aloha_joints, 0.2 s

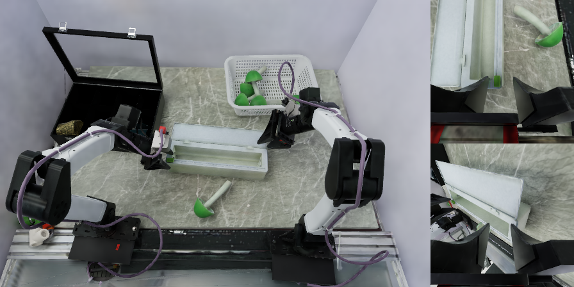R joints 4 97 65 -43 -37 12, 304 -176 112, 17 62 -76, 0 -77 -63, 41. L joints -12 76 39 -34 55 70, 215 137 101, 2 -84 -54, -100 0 -4, 49. Camera -191 -28 939, 50 2 -87, 8 -100 2
[-0.204, 1.321, 0.689, -0.594, 0.954, 1.213, 0.55, 0.067, 1.690, 1.130, -0.745, -0.653, 0.214, 0.47]

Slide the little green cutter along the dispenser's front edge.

[-0.210, 1.334, 0.681, -0.555, 0.938, 1.214, 0.55, 0.058, 1.704, 1.127, -0.758, -0.704, 0.197, 0.47]
